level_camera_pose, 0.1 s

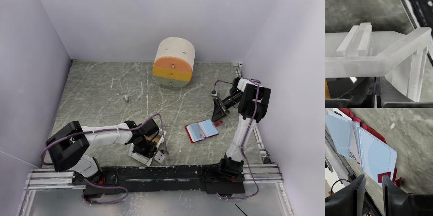R 324 900 474, -74 61 -29, 57 79 22, 23. L -48 915 281, 33 93 -18, -48 0 -88, 0. Camera 938, 4 86 51, 100 -4 0
R581725369426561471557579522023 L488729320533593482452500412000

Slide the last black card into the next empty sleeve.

R581725368426561471557579522024
